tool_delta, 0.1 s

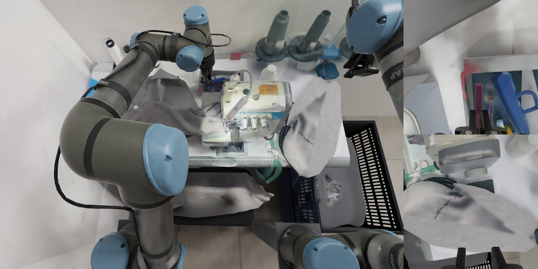R 391 516 360, 0 100 0, 17 0 99, 28. L -13 778 506, 10 99 -10, 18 8 98, 5. Camera 1041, -5 95 32, 100 6 0

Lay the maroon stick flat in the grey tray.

R500500500500500500500 L494505503500499504495
